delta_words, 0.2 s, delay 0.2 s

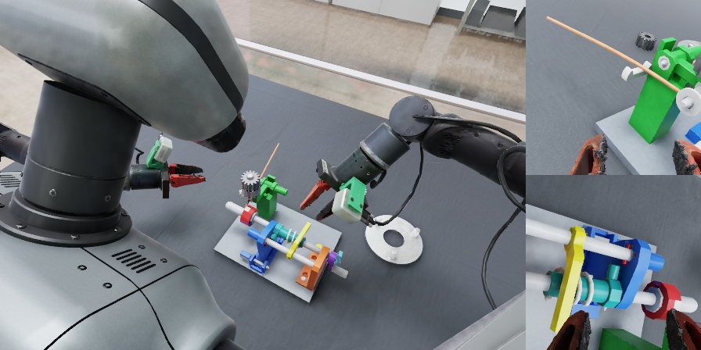R 97 481 336, -61 77 -20, -79 -55 26, 32. L -153 550 476, 94 24 25, 31 -23 -92, 28. Camera 696, 0 76 66, 100 0 0

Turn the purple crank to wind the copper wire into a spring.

R right 63 down 49 near 40 tipnear 21 cw 25 tipleft 18 close 1 L right 0 open 1
